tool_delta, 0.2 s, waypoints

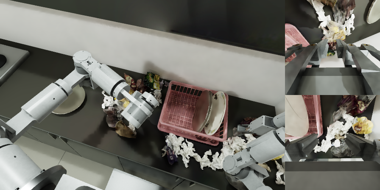R 484 768 288, 5 99 15, 95 0 -32, 67. L -26 753 464, -14 85 50, -83 -38 40, 20. Camera 981, 0 83 56, 100 0 0

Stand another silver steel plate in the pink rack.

R502500497500500500502 L535548536483506506502
